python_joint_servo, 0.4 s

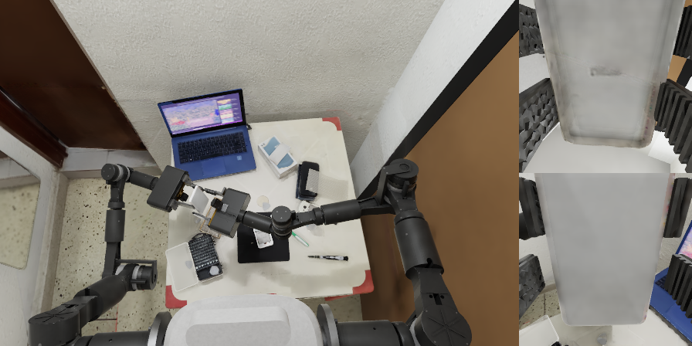R joints -22 84 -6 -102 -5 34 77, 424 136 283, 41 89 -20, 91 -42 0, 80. L joints -111 -94 93 -86 -107 106 -112, 432 157 314, -40 -89 22, 91 -41 0, 59. Camera 60 -32 1358, 39 -2 -92, -4 -100 0
right.servo_j([-0.375, 1.464, -0.097, -1.788, -0.088, 0.592, 1.342])
right.gripper.move(0.080)
left.servo_j([-1.941, -1.633, 1.626, -1.499, -1.861, 1.845, -1.958])
left.gripper.move(0.059)

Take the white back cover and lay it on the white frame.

right.servo_j([-0.375, 1.464, -0.097, -1.788, -0.088, 0.591, 1.342])
right.gripper.move(0.048)
left.servo_j([-1.941, -1.633, 1.626, -1.499, -1.861, 1.844, -1.956])
left.gripper.move(0.048)
